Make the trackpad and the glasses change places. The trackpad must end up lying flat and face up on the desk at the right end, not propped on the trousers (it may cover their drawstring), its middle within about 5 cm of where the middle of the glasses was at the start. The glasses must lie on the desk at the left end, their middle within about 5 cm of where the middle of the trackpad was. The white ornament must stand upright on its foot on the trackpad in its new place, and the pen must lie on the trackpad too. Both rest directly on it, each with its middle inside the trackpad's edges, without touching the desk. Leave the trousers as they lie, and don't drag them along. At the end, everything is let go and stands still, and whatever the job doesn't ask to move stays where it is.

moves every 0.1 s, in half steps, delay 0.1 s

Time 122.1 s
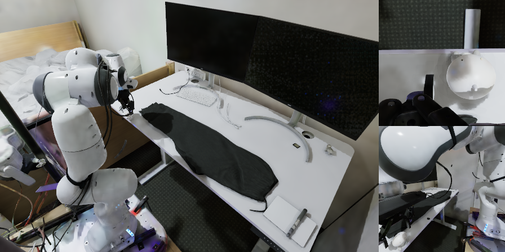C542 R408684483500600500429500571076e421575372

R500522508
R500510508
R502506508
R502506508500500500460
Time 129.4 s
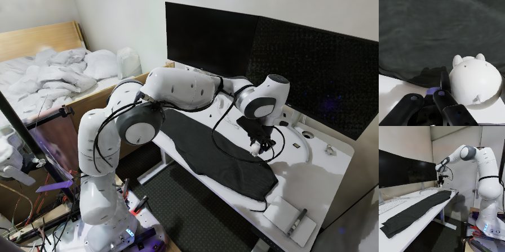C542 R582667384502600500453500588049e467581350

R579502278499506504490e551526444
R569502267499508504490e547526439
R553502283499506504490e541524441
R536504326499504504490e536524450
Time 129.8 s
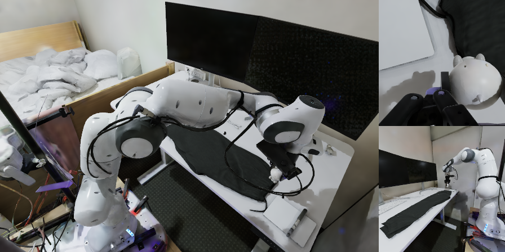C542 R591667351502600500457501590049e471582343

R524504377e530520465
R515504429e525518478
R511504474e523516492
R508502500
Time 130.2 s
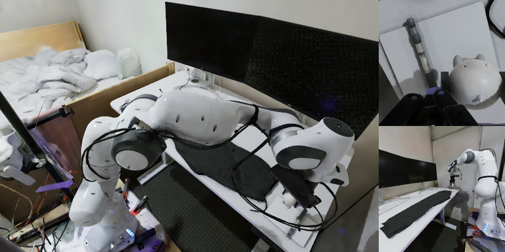C542 R593667333502600500458501591049e473583337

R507502509
R507502509
R507504502
R506504500
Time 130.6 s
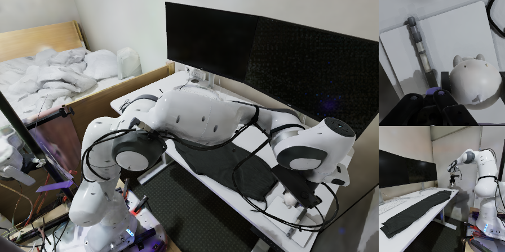C542 R593667334502600500457501590049e473584337

R506504500
R506504500
R504502501
hold
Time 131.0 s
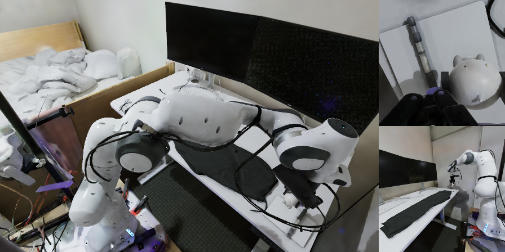C542 R594668334500600500457500590049e475585337

hold
hold
hold
R497500497
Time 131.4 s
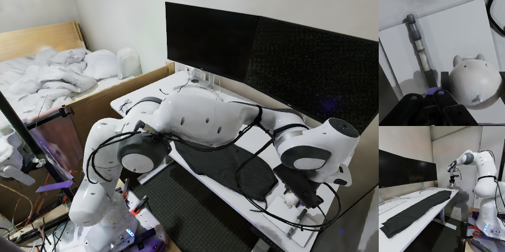C542 R595667335500600500457500590049e475585337

R497500497
R497500497
R497500497
R497500497
R497500497
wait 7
R498522499
R498546501
R500566500
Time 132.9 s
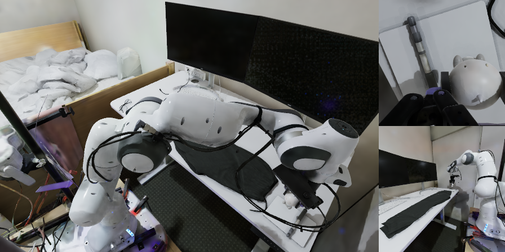C542 R594669334499600500457500590049e476585337

R504578501
R508574500
R510568499
R512552499
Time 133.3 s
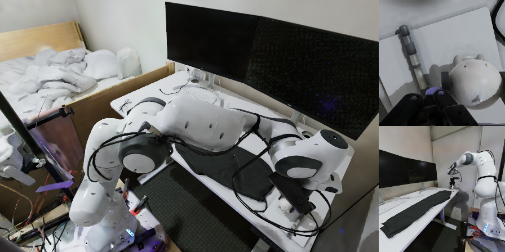C542 R592680334498600500457499590049e476586337

R515542500
R515526500
R515516500
R515508500
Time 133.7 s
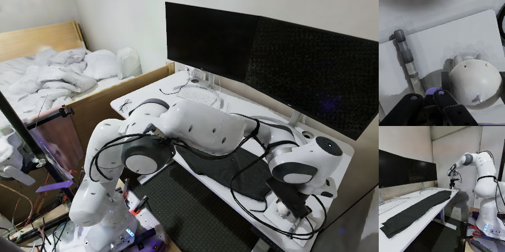C542 R592684334498600500457499590049e477587337

R516506500
R516506500501502496525
R515506500501502496525
R513506501499502498525
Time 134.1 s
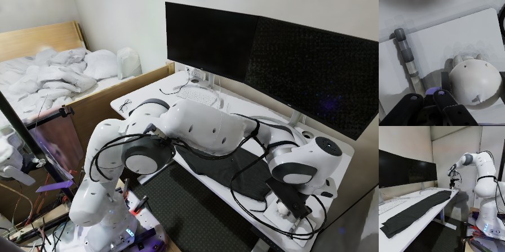C542 R593684334500600500457500590056e477587337

R508506500500502500518
R506506500500502500509
R506502500
R506500500
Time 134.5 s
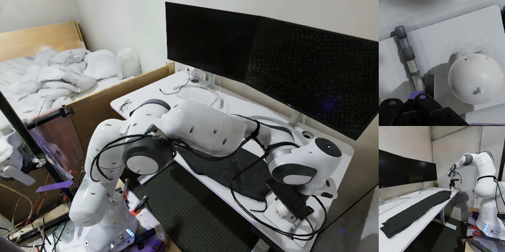C542 R594685334500600500457500590074e478587337

R504498501
R504498501
hold
hold
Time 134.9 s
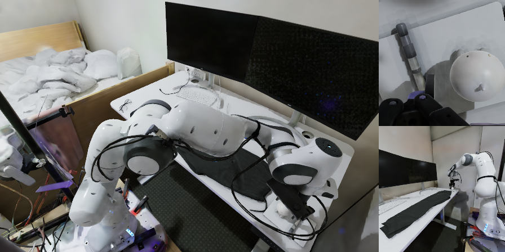C542 R594685334500600500458500591074e478588337

hold
R496476501
R496452501
R494430500
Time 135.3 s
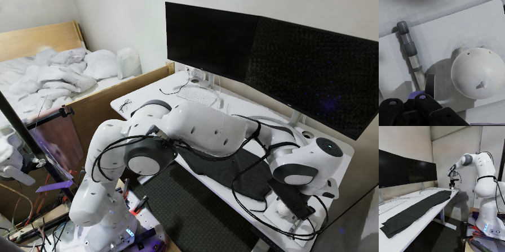C542 R595682334501600500458500591074e478587337

R492416500
R485410498
R482408497
R480410495
